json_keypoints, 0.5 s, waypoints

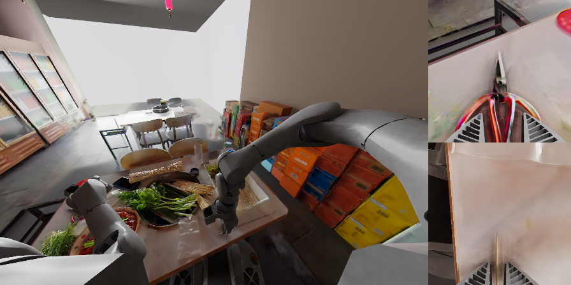R 152 -34 16, 0 -1 -100, 96 29 0, 13. L 260 715 22, 14 68 -71, 98 -21 0, 37. Base. Camera -120 26 664, 86 -3 -51, -3 -100 0
{"right": {"points": [151.3, -33.2, 136.2, 136.0, -38.8, 16.1, 167.5, -29.4, 16.2]}, "left": {"points": [242.4, 633.1, 107.4, 287.8, 709.3, 21.7, 231.8, 721.1, 21.6]}, "base": [0.0, 0.0, 0.000]}

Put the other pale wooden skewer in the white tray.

{"right": {"points": [152.0, -33.5, 136.5, 135.8, -39.2, 16.5, 168.9, -29.3, 16.5]}, "left": {"points": [242.9, 634.3, 109.0, 288.7, 710.6, 23.6, 232.9, 722.4, 23.2]}, "base": [0.0, 0.1, 0.000]}
